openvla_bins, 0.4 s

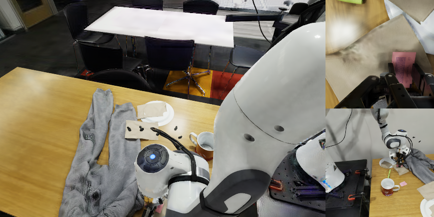R -28 342 619, -1 69 72, -37 67 -65, 33. Camera 696, 1 -69 -72

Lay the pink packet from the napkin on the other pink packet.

133 106 120 128 122 122 0
